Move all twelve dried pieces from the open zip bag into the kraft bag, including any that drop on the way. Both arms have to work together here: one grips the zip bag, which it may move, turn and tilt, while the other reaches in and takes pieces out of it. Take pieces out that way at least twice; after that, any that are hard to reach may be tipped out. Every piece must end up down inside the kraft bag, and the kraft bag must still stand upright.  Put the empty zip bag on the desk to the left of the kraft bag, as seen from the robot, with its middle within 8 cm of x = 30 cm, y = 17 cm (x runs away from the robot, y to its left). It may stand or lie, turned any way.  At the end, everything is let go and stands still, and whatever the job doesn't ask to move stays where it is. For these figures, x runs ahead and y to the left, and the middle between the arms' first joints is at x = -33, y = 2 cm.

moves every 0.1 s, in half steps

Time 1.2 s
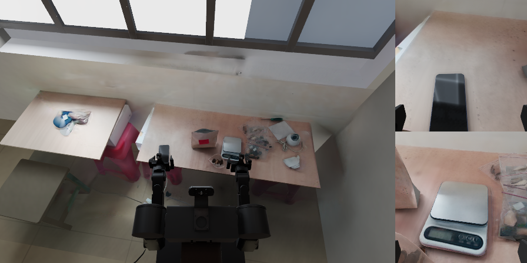C557 R557801399498538592600501501099e568809282 L442799400501537593600498500099e430810283

R493486512500484500492 L520504502503514499500
R489472524500470500492 L539512504506530497500
R501458535501466494487 L539520504505536499500
R504452541504466493492 L539534504502536501500
R500460539503464495487 L544534504502536501500
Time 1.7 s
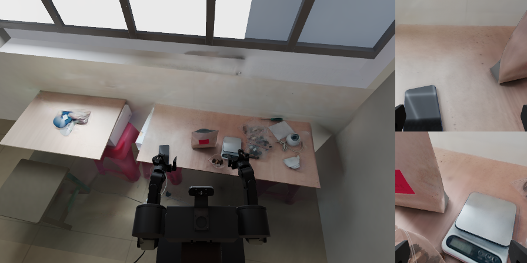C557 R551795402474538589596503527083e579806289 L450799401523529593597497476099e422808284

R500466537500466496492 L545532505503536499500
R503468539499466495487 L543526509503534499500
R496466539500464496492 L542526511503534499500
R502468540499466495487 L543526509505536499500
R500470539498468496492 L541530510503536499500
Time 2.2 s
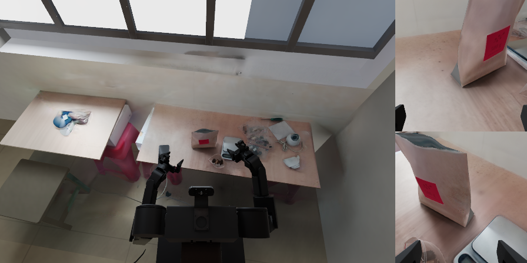C557 R547786409445538574581502559063e594797304 L462802402553522582584498446099e413804290

R500470539499468495487 L538530510503534499500
R500470539498466496492 L541528510503534499500
R503468543498466496488 L542530508503534499500
R504470544498468496492 L541530510503536499500
R503470543498468496487 L540530511502536501500
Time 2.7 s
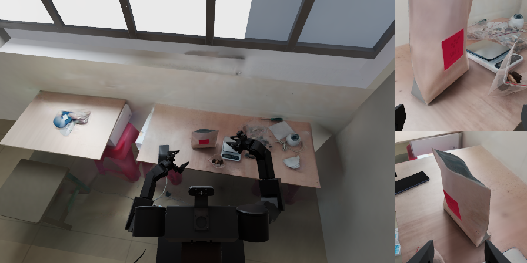C557 R542776416421538548553500585040e603783325 L475805402580514559559500420099e407799305

R503472543498468496492 L536530514503534502500
R504472544498470496487 L537532512504532500495
R504470544495470497492 L539534509502534501495
R510484534495484497495 L539532509502534501500
R516498525 L541528512503534499500
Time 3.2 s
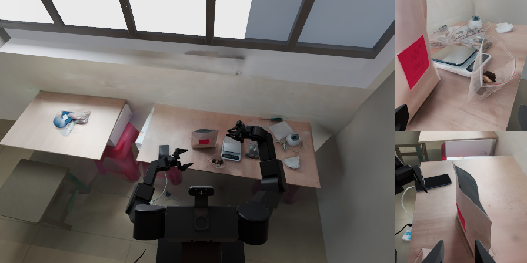C557 R540768423412539527529500596025e603768343 L485809404594509532531507405094e407793323

R509510508 L542526511503534499500
R507510504 L550528510503534499500
R508508502 L549524507501532498500
R508508502 L541522505499528502500
R506508501 L532522505501522503500
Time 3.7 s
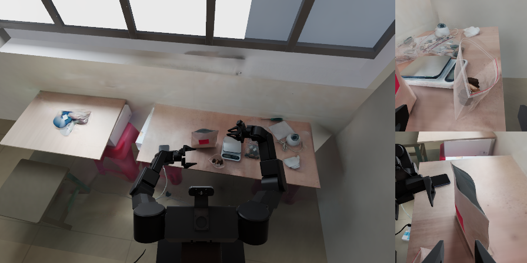C557 R540769423412540527530500595025e603768343 L494812405600506505504512401094e412783343

R504506500 L520518502499512502500
R504504500 L518518501498510503500
R503502499 L518516497499512502500
R503502499 L522512501501512503500
L524508502502512501500
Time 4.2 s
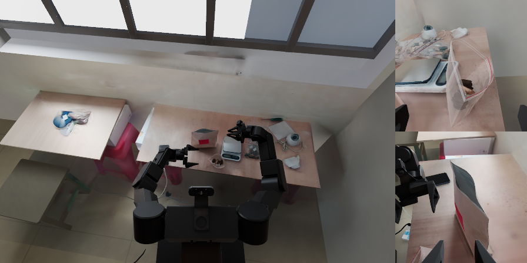C557 R540769423412540527530501595025e603768343 L498813405600506495494514401094e417778351

L521512500502512501500
L520514502501512503500
L513512501499508502500
L508508502
L503510499
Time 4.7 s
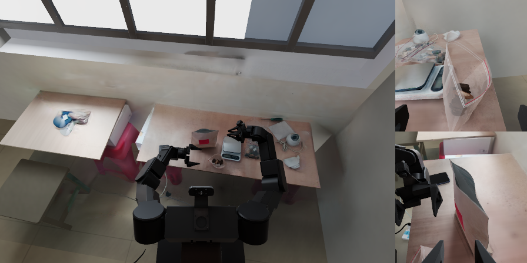C557 R541769423413540527530501595025e603768342 L500814406599505489488515402094e421774356

L503510499
L504508498
L505502499
L504500500
hold
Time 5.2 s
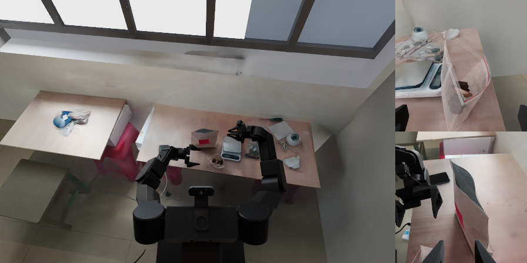C557 R541769423413540527530501595025e603768342 L501815405599506489488514402094e422774356

hold
hold
hold
L522520499500502500500
L545540498500504500500
L559548495497506501500
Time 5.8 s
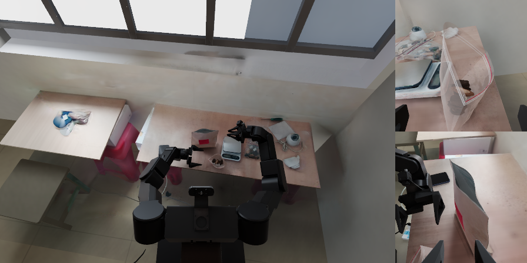C557 R541769423413540527530501595025e603768342 L506819405599505487486516402094e428774358

L562544492496504502500
L552542498
L539534497496500502500
L541524494
L536514498
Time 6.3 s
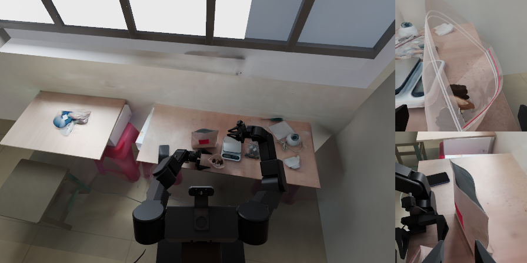C557 R541769423413540527530501595025e603768342 L518826404599506484484514402094e444772362

L530508496
L525506496
L517506498
L515504497
L513502498
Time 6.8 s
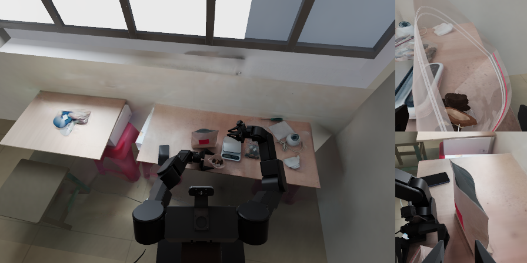C557 R541769423413540527530501595025e603768342 L524827403599506485484514402094e451772363

L513500498
L517500498
L510500494501504498495
L501498491500510500495
L495502497499506502460e526480511
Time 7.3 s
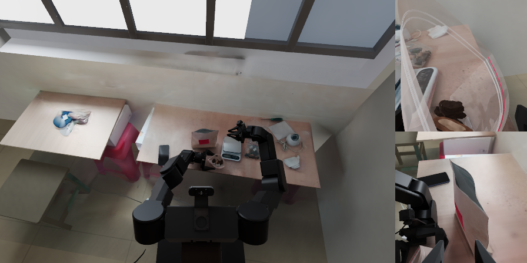C557 R541770423413540527530501595025e603768342 L526827402598505481480514403085e454770364

L495504504499500502460e517486507
L497508498501502503462
L500502500498498499462
L498502499497498501462
hold
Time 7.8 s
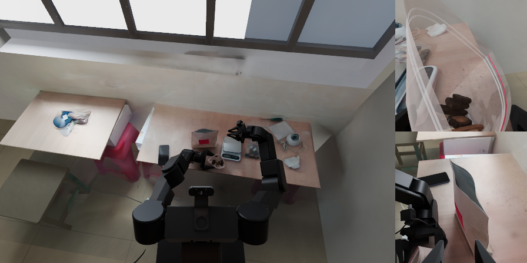C557 R541770423413540527530501595025e603768342 L527827402598507480479514403080e457769365

hold
L496502500
L496502500
hold
L498504499
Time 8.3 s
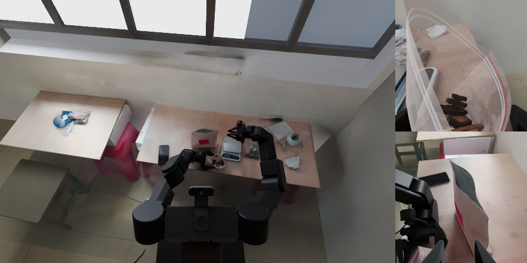C557 R541770423413540527530501595025e603768342 L527827402598506480479514403080e455769364

hold
L492474493500496500490
L489444487501494503490
L475422472505498499490
L485396482512490500490
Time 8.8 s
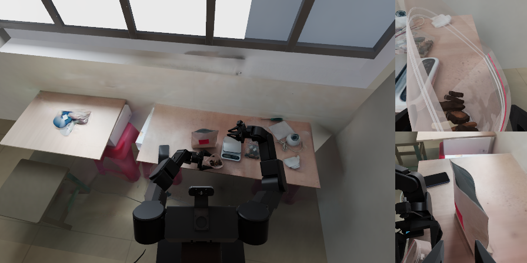C557 R541770423413540527530501595025e603768342 L522825401598513486484509402080e439776359

L494380490519484504490
L502396489517488498490
L494406490516486500490
L482420499513478514490
L485428494514484504490
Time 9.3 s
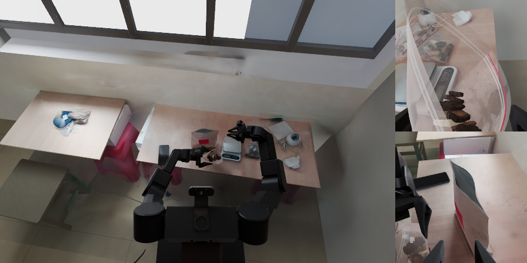C557 R541770423413540527530501595025e603768342 L519805400597525505501516401080e427790342

L487426495514484504490
L482426499513478514490
L488432493513486505490
L489428491513486505490
L480428498511476513490
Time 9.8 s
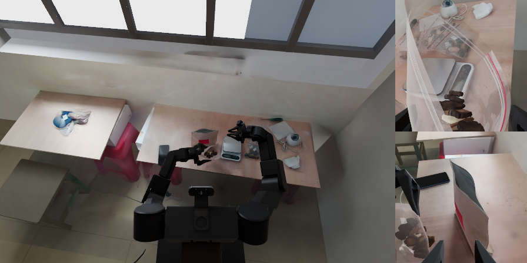C557 R541770423413540527530501595025e603768342 L515795401592535521514521403079e426795335

L486434492514486508490
L488428489515488506490
L480428495511478513490
L487432490512486507490
L491428488514486508490
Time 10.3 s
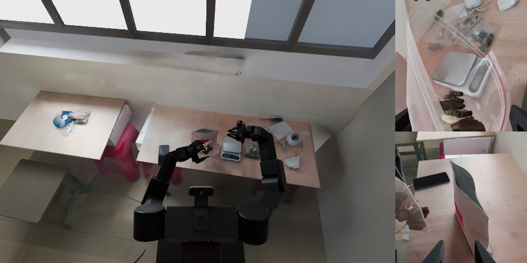C557 R541770423413540527530501595025e603768342 L510781400582542538527530409079e425796333

L481428496513478514490
L494428490515488506490
L492424498515486506490
L482420511514478512490
L483406522518478513490
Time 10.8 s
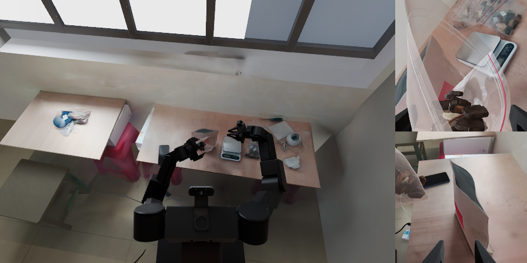C557 R541770423413540527530501595025e603768342 L502770403564552557541539418079e426794336

L483408537518478513490
L492440526512488507490
R487498506497502501500 L496458535511494504490
R472496512 L489474551508490507490
R458494513496500502500 L482474568507486508490e486456545
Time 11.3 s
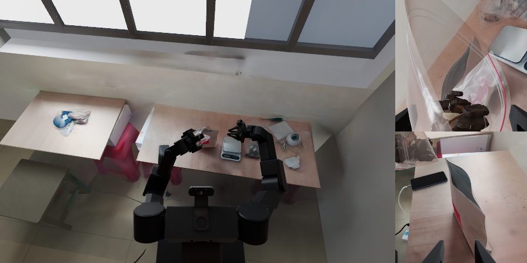C557 R541770425414541529533503594025e603768343 L497760413551551569548549427079e427788344

R451492513495500501500 L481482572505488507490e481454545
R444488514 L479498573505492512490
R445478515499498502500 L477506577501492510490
R441472522496500502500 L483508573505490512490
R432472521496498502500 L485510570509486517490
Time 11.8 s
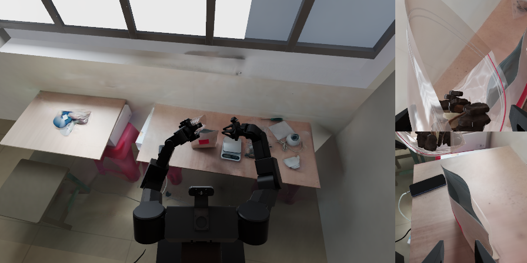C557 R532771428414543528536510593025e598769347 L491760431540551576551556435079e424780352

R426472520498498503500 L499516541509488517490
R433474519496498502500 L509514517509492517490
R453482514 L518506501507498511490
R458480513499498502500 L518504497507498508490
R463484516 L518502497508498507490
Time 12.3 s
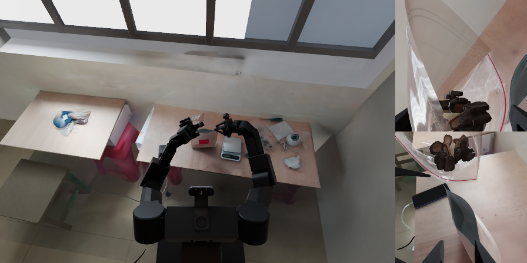C557 R522768431414543527536513592025e592768351 L489763436527550582550566443079e425779353

R462486513499500502500 L523502492506500506490
R466484510 L524504491504502505490
R472484509499498502500 L522502490504502505490
R474484508 L519498490
R479484509 L523502488506500506490
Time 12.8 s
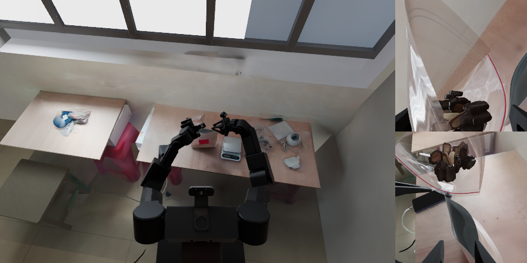C557 R518767433414543527537515592025e589768354 L490765436522549584548570447079e426779353

R481486505 L525504489510496510490
R484488504 L530508485508500509490
R485486503 L530502485506504506490
R485486503 L519492490
R487490502 L517488491
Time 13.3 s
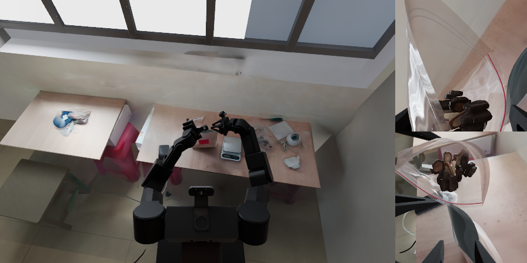C557 R517766433414543526536515592025e588767354 L491767435516547587545575451079e427780353

R493494500 L517488491
L517488491
L516490493
L515492495
L509494496
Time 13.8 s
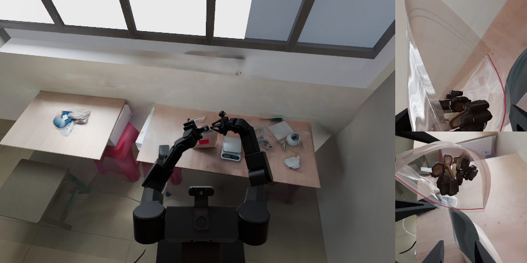C557 R516766433413543526536515592025e587767355 L493766434518546587544575451079e427780353

L505496499
hold
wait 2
R497496501 L503498499501500505490
R493492500 L506498497504502514490
R493492500 L511498497504504516490
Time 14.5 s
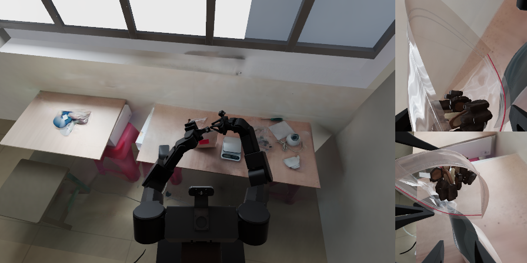C557 R516765433414543527536515592025e587767355 L494767434516547587539578451079e428780353

R496496500 L512490500507504516490
L508488502508502514490
L506492501506502513490
L504494500506504510490
L503492502504502509490
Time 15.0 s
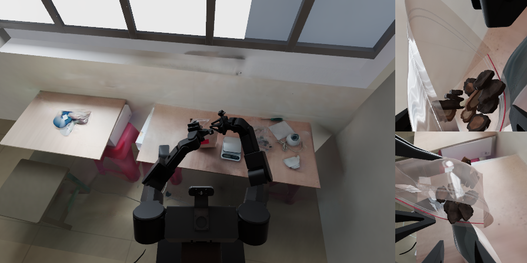C557 R515765433414543526536515592025e587767355 L496767433513544589530584454079e428778355

L501492503505502507490
L498490503505502507490
L495494504
L495490504
L493492505
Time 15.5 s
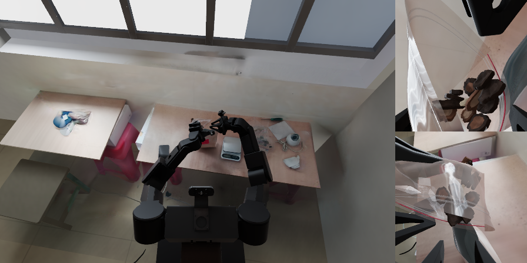C557 R515765433414543526536515592025e587767355 L497767433513543589526585455079e428777356

L494494503
L493494505
L494494503
L494496503
L495500501
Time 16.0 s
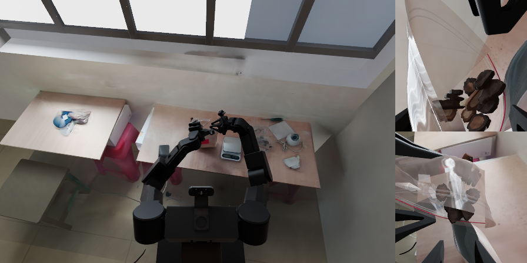C557 R515765433414543526536515592025e587767355 L497766433513543589526586455079e428777356

hold
hold
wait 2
L500500500498498496490
L500500500497498494490
L501502498495496485490
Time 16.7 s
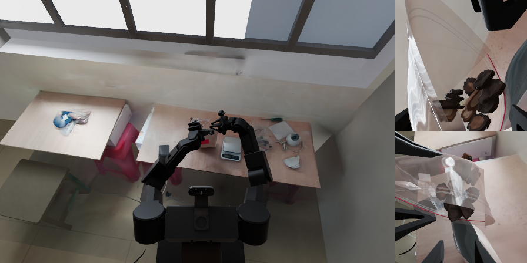C557 R515765433414543526536515592025e587767355 L496765434512543590527585455079e428777356

L500506500491494479490
R484502495493504496500 L497508498490496481490
R471506495486506492500 L499512495490498485490
R458502485490500494500 L495508497493498489490
R454500483491498495500 L497506498494498490490
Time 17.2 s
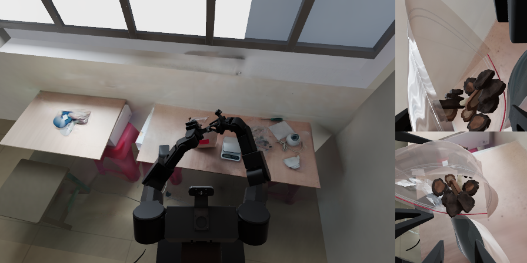C557 R512767433417550526541521589025e585767356 L494764434514545588537580453079e428778355

R472500488495500497500 L498508496496500491490
R481502493 L498510496496500491490
R483508497 L495510497494498490490
R480514498 L495508497494498490490
R479516500497498501500 L492506498494498490490
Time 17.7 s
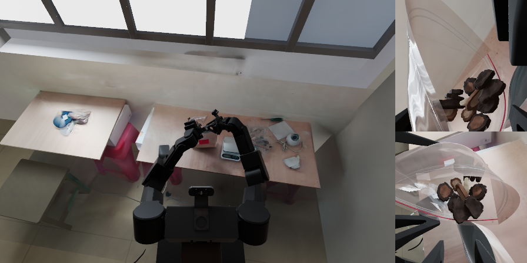C557 R508766433418550526541522589025e583768357 L493764434516545588542577452079e428779354

R481518501 L493508496494498490490
R487516502 L492510498495498493490
R493512500 L498510496496500495490
R497508501 L498512496
R497508501 L498510496
R497508501 L498512496
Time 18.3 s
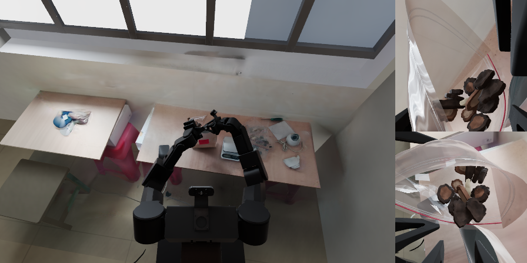C557 R506767433417550525540522589025e581768357 L493764434517546587544576452079e427780353

R497508498 L498512496
R497506498 L497510498
R497506498
R498506499
R500504500
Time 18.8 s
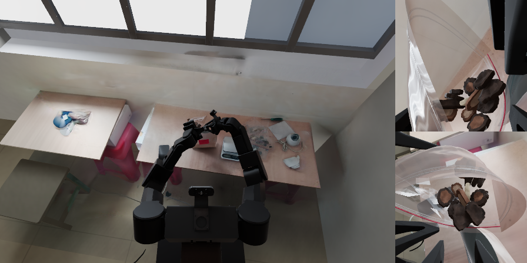C557 R506768433417550525540523589025e580768358 L492765434518546587545575451079e427780353

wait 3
R485508505500502500500
R472514512500504500500
R460516509500504500500
R464514509
R478510506499502502500
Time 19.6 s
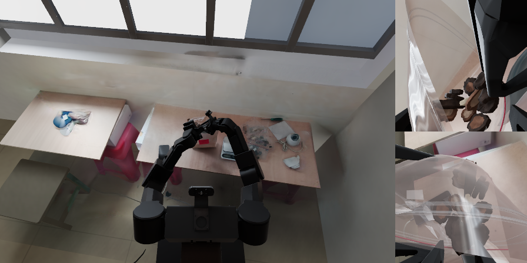C557 R499770435418550528543521588025e576769359 L492765434518547587545575451079e427780353

R493508505
hold
R502508501
R501516498
R502520497
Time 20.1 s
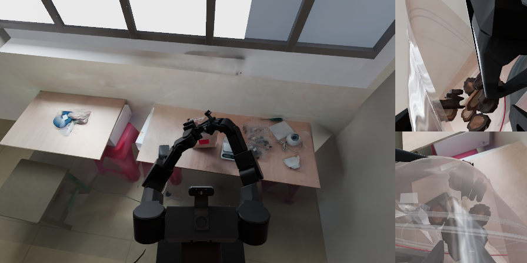C557 R499771436418550529544521587025e575769359 L492765434518547587545575451079e427780353

R501518494
R502514497
R496510500
R492510502
R485506503
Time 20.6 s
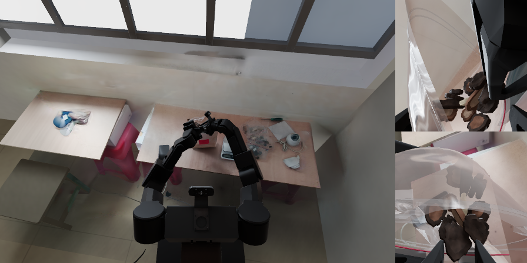C557 R498773436418550529544522587025e575770359 L492765434517547587545575451079e427780353

R484504504
R489502503 L503496499
R497504501 L504496500
L504494500
L504496500
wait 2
R499500502501500498495
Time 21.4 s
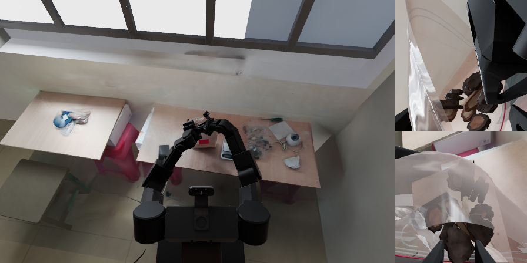C557 R496774436418550528544522587025e574770359 L492766434517547587545574451079e427781352

R499500502501500498495
R500500500500500500492
R500500500500500500495
R500500500500500500495
R500500500500500500506
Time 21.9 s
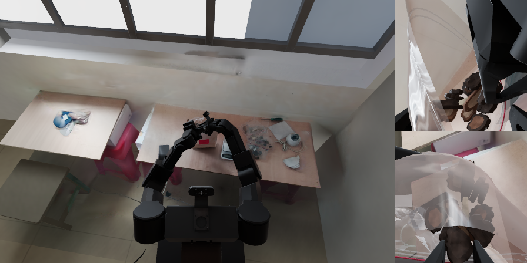C557 R496774436418550528544522587023e574770359 L492766434517547587545574451079e427781352

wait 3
R505490499
R512478500
R525466496
R536454493
R545452494508496502500
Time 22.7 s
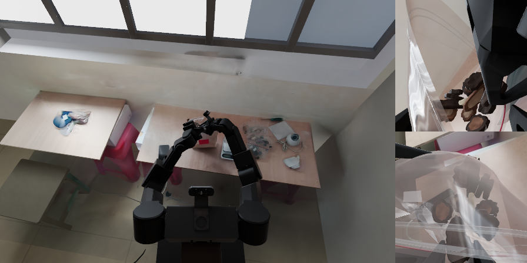C557 R497773435419552525542524587023e574769359 L492765434517547587545574451079e427780353

R558456496512494500500
R546470504508498498500
R530486508511492497500
R518500506516480496500
R522512515514484492500
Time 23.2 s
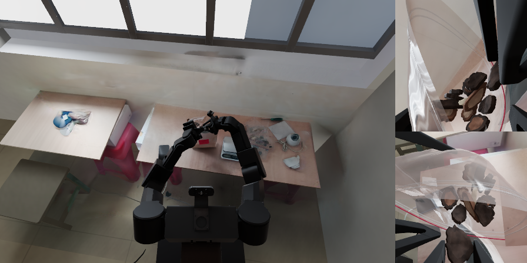C557 R503768433416551521531514594023e579765360 L492765434517547587545575451079e427780353

R523520516509488492500
R521516512507490495500
R518506513505498496500
R513502510505496496500
R510502506509492496500
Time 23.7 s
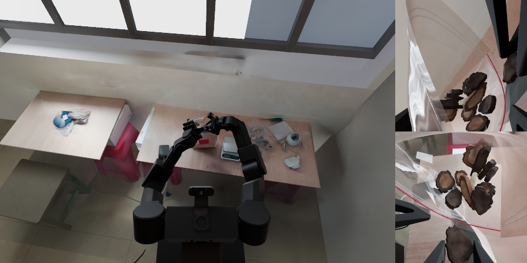C557 R505774435418554516522505597023e578761363 L492765434517547587545575451079e427780353

R512504511507492495500
R513504510506490497500
R511500509504496498500
R505492507
R497490501
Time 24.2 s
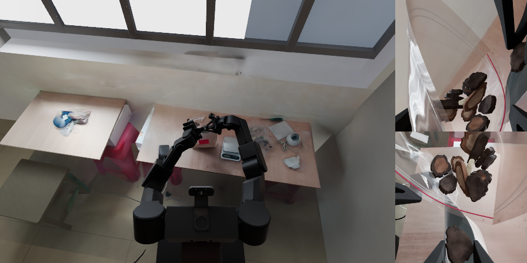C557 R508776436419556514518502598023e578757365 L492765434517547587545575451079e427780353

R497490501
R497488501
R497488501
R497490501
R499492502
R499494502
R499494502
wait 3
R496510500
R490522501
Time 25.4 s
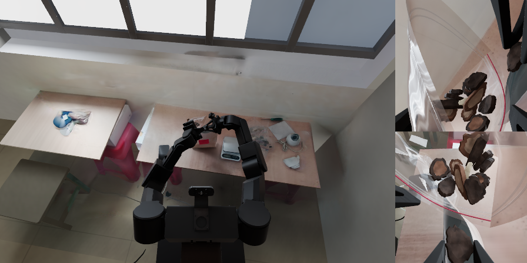C557 R507775437418556514518501598023e578757365 L492765434517547587545575451079e427780353

R491534499
R495540497
R504534498497502501514
R506524497496502500511
R504520493496500500507
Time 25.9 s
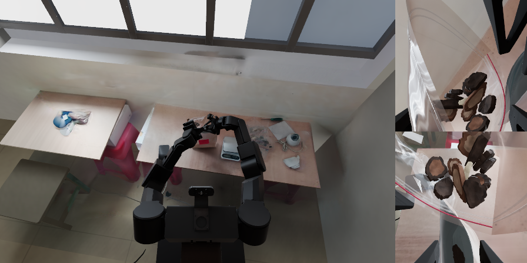C557 R506777437418556515517499598033e577758365 L492765434517547587545575451079e427780353

R504520493
R504522493
R503522495
R521504491495502501500
R538480490
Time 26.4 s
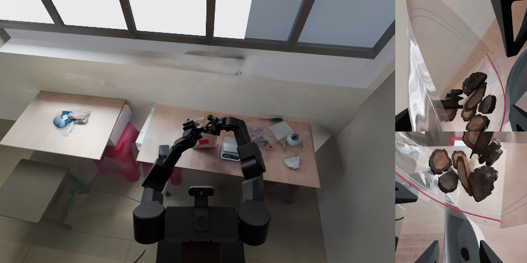C557 R506779436418556513517502599033e577759365 L492765434517547587545575451079e427780353

R537460492498510508500 L504502500502502508490
R539452497497520512500 L510504499505504515490
R524474491500510507500 L508502498505502512490
R511478488499508509495 L507496500505502512490
R511470493497512510495 L505494503506502513490
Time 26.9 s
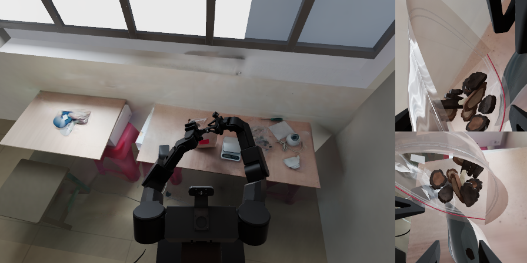C557 R511772435415550519527509596032e582763360 L493767433516546587539578452079e427780353

R515470490499510509500 L508494502505504512490
R518476492500508507500 L503496502504502509490
R515478495499508506500 L502496504504502509490
R515480495499508506500 L501500503504502509490
R513480494499506506500 L500498504504500509490
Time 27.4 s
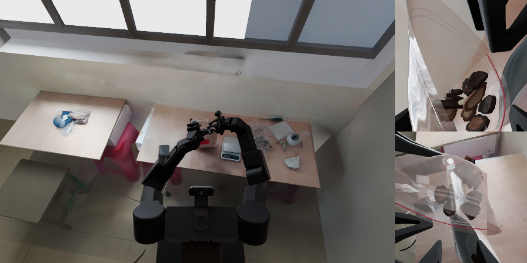C557 R511767434414544524533514593029e584766357 L496766433515545588532582453079e428778355

R515482495500506504500 L498498503504500509490
R514488496 L498496503505502512490
R512494495 L498496503506502513490
R513498498 L498494503507502511490
R513498498 L498496503506502510490
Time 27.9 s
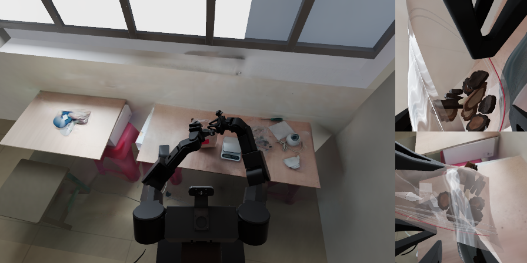C557 R512765433413543525535516592029e584767356 L498766432514543589525586455079e428777356

R513498498 L493496505506500510490
R512498500 L491494504506500510490
R509500501 L490496506503500506490
R504500500 L490496506
L490496506
